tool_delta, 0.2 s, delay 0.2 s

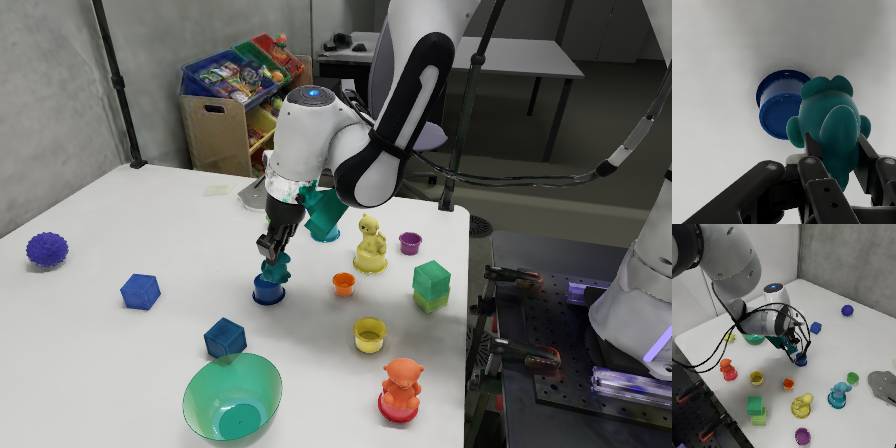R -120 513 657, -25 96 12, -41 1 -91, 26. Camera 659, 0 55 83, 100 0 0

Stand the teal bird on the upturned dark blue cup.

R462471532495502483474
